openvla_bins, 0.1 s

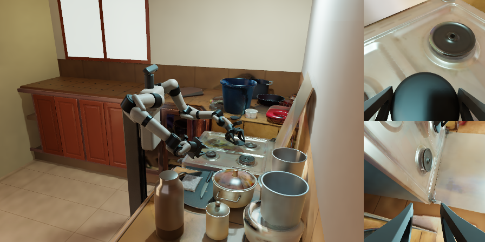R 126 157 1484, 74 21 64, 43 -88 -21, 32. L 377 138 1794, 43 75 -50, -86 17 -48, 74. Base. Camera 807, 0 -94 -34

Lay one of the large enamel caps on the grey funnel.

128 128 128 128 128 128 91 129 130 120 127 130 129 94 128 128 128
